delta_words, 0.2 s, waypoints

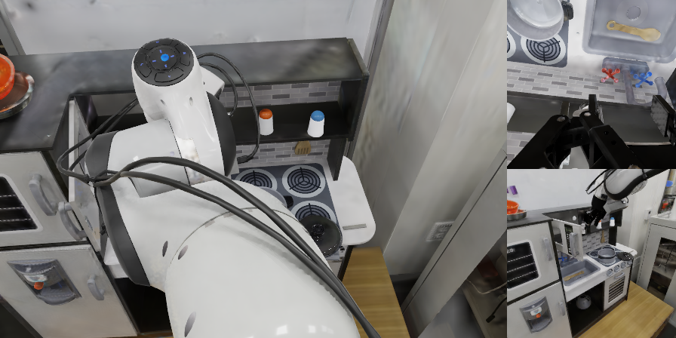R -127 570 559, -8 89 44, -97 3 -23, 56. Camera 858, 0 74 67, 100 0 0

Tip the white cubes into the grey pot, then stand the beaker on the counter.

R left 4 down 13 away 16 tipaway 10 cw 7 close 1
